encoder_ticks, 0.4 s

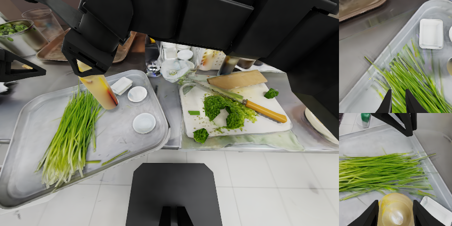R joints -83 2 78 -101 -83 -6 53, 432 225 182, -1 76 -65, 100 4 2, 38. L joints 114 -96 -107 122 90 -2 -58, 454 373 155, 57 -28 -78, -47 -88 -2, 15. Torso joints 120. Base. Camera 218 27 340, 50 0 -86, 0 -100 0
1098,2070,2941,898,1100,1985,2649,38,3339,952,831,3434,3074,2025,1392,15,120,0,0,2048

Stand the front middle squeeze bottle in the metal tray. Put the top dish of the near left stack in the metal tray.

1113,2052,2957,913,1117,1985,2633,20,3342,929,834,3416,3079,2004,1399,16,120,0,0,2048
